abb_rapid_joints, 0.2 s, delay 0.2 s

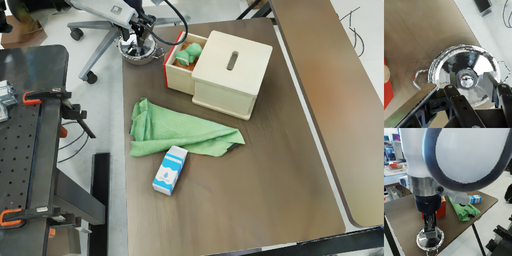R joints 20 41 12 -113 -17 151 -16, 495 323 57, -3 -2 -100, -87 49 2, 40. Camera 613 -237 624, 3 46 -89, 100 -6 0
MoveAbsJ [20.1,41.4,11.9,-112.5,-17.0,150.7,-16.1], vmax, fine, tool0;
g_MoveTo 39.5;

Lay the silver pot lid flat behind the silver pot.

MoveAbsJ [21.2,42.5,10.8,-112.4,-17.5,153.7,-14.0], vmax, fine, tool0;
g_MoveTo 40.3;
